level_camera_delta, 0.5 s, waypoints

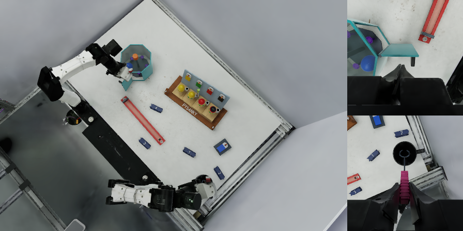R 80 1181 -56, 57 80 19, 32 0 -95, 17. L -280 1345 514, 43 86 -27, -50 -1 -86, 0. Camera 1487, 0 98 22, 100 0 0

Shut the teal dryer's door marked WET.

R534550509492501525483 L528517490501499500500
